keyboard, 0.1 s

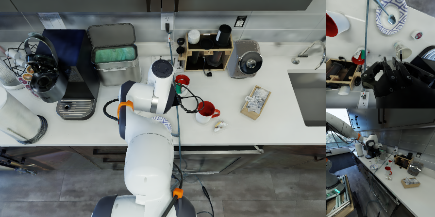R -35 858 513, -9 95 30, -97 -2 -22, 28. Camera 1061, 0 89 45, 100 0 0

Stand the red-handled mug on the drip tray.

> d20 f3 s2 i1 q5 j1 z16
